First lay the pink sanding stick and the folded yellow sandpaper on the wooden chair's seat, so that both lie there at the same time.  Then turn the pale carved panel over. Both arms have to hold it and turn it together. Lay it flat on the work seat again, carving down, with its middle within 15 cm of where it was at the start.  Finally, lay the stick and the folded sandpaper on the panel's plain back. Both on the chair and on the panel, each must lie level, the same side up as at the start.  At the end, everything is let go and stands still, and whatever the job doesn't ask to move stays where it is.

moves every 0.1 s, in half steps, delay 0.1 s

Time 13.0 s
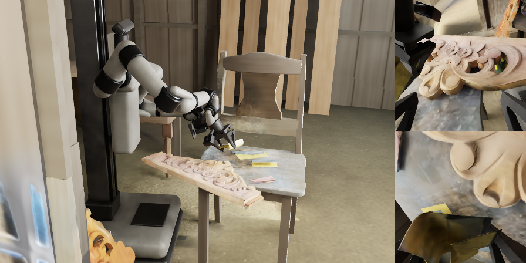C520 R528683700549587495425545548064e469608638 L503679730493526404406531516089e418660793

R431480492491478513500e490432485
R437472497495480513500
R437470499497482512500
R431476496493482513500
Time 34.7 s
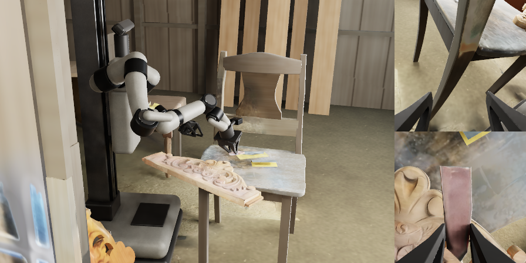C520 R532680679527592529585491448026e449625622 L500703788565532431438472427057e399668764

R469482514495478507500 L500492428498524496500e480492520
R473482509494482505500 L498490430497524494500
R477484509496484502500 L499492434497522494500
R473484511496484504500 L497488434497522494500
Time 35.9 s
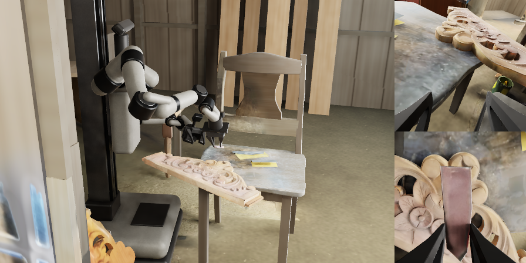C520 R516674685508596526598497480026e449609618 L499695744527518405407479469057e398665774

R471486511496484504500e500462498 L513468440500522486500
R469486512496484504500e500460500 L518464442502522484500
R473484511496486504500 L518466446502522484500e543494543
R476488515496486502500 L518464448504522483500e548490549
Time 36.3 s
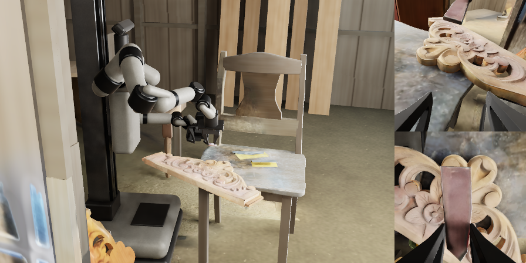C520 R511672686504597523599499489026e449604618 L501688732513515402402488485057e404665779

R469492528498484504500 L519466454504520485500
R478494523500488502500 L517476470503512490500
R492496519500492500500 L511484475503508494500
R496500517e511492509 L509486473504508496500e527492523
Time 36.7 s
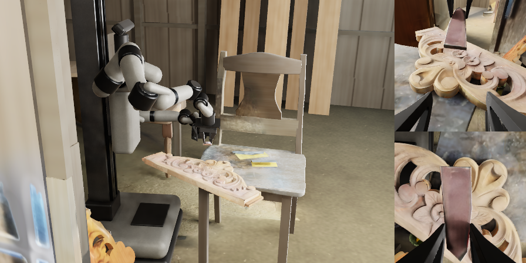C520 R507672689501597522600500496026e450602618 L504683724504516401400496495057e412664785

R496502517e513492509 L507486471502508498500e527490525
R501500512 L510486483504504496500
R501500510 L508488485502504498500
R497502510 L504490485
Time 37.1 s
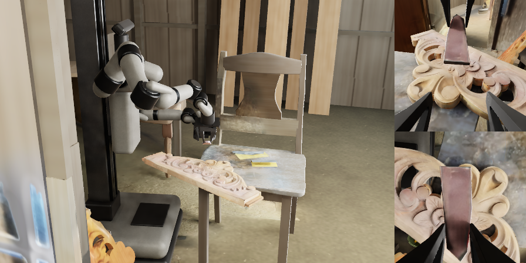C520 R506672692501597523600500498026e451602620 L505680719500516401400498499057e416664787

R499502508 L505494489502502498500
R499502506 L503496490
R498502504 L503496490502502498500e513494513
R498502504e504488504 L505494489e516492514
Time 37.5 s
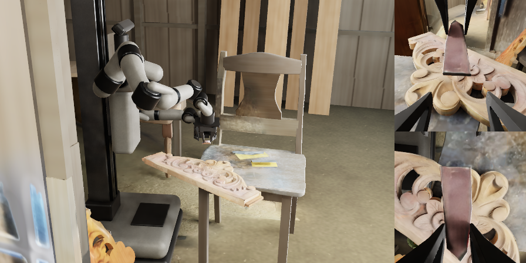C520 R507673694500597523600500498026e452602620 L506680717499517401400499501057e418663788

R496502502e504486504 L505494491502504500500
R498498504 L504494496
R500496504 L502496500
hold
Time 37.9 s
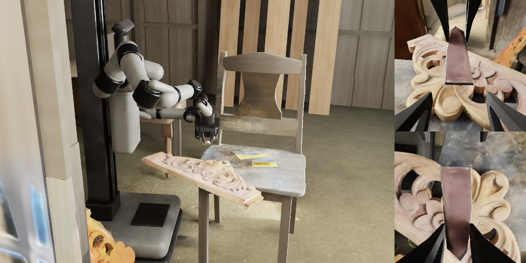C520 R507673694501597523600500498026e453601621 L506678716497517401400500503057e420663789

hold
hold
hold
hold
hold
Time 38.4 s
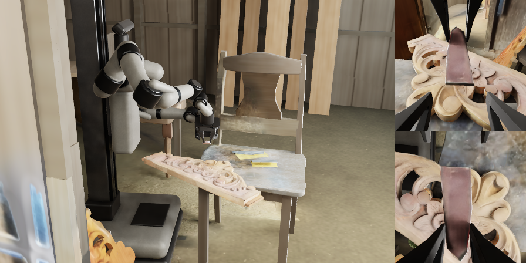C520 R506673694500597523600500498026e453601621 L506678716497517401400500503057e420663789

L500508480500498500500
L498512462
L498510466
L505500477500496498500
L507498477
